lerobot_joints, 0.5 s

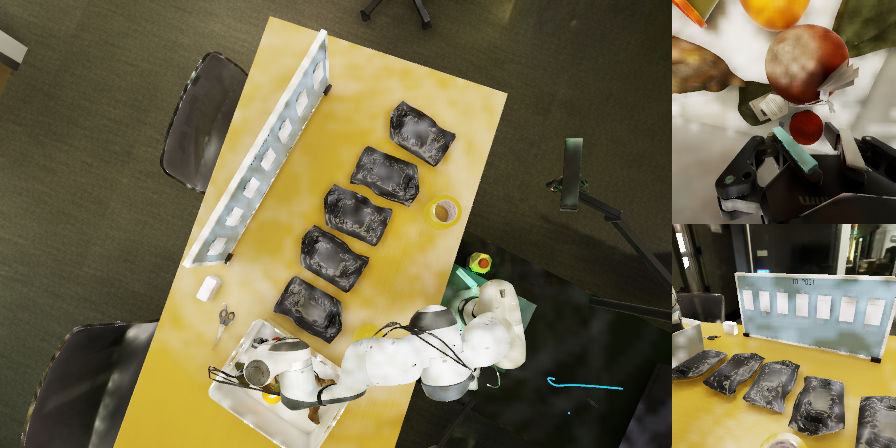R joints 35 33 1 -91 -1 123 118, 563 406 30, -1 0 -100, 99 14 -1, 60. Camera 529 31 1432, 3 -6 -100, -89 -46 0
{"j1.pos": 34.7, "j2.pos": 32.5, "j3.pos": 1.2, "j4.pos": -90.6, "j5.pos": -1.3, "j6.pos": 122.7, "j7.pos": 118.4, "grip.pos": 69}

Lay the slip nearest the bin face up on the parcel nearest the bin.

{"j1.pos": 34.7, "j2.pos": 30.6, "j3.pos": 1.2, "j4.pos": -89.0, "j5.pos": -1.3, "j6.pos": 119.0, "j7.pos": 118.4, "grip.pos": 68}
